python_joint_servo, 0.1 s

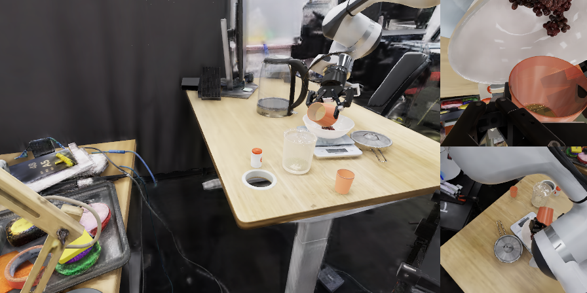R joints -43 59 12 -68 20 83 -128, 541 -214 104, -25 75 -61, -96 -12 25, 71. Camera 207 528 411, 65 -58 -48, -67 -74 -2
arm.servo_j([-0.749, 1.036, 0.215, -1.185, 0.354, 1.447, -2.231])
arm.gripper.move(0.071)

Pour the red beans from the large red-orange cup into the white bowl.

arm.servo_j([-0.744, 1.032, 0.212, -1.186, 0.351, 1.448, -2.225])
arm.gripper.move(0.031)
